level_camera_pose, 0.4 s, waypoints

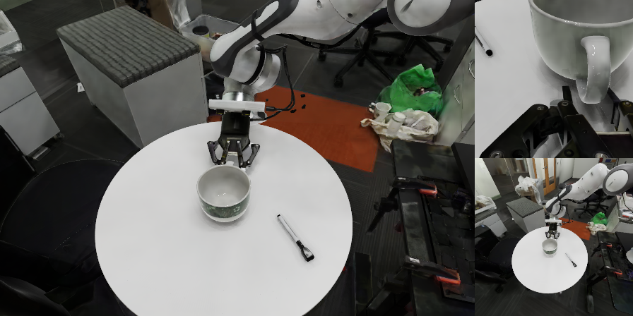R -25 588 494, -9 48 -87, -99 2 11, 36. Camera 610, -1 72 69, 100 2 0
R494647374491548413401502511036

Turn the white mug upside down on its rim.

R493646373489547412401501513000
